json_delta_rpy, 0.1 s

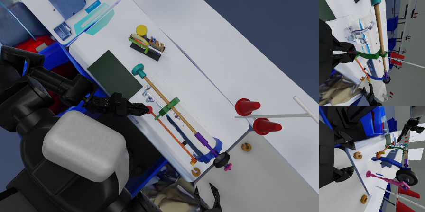R 182 -484 66, 46 73 -51, 85 -52 2, 66. L 250 -4 164, 56 -66 -50, -66 -72 22, 0. Camera 263 -78 1104, 5 5 -100, 71 -70 0

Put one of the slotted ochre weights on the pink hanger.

{"right": {"position": {"x": 0.1, "y": 1.1, "z": -5.1}, "rotation": {"roll": 0.1, "pitch": -0.5, "yaw": -1.4}, "grip": 0.72}}
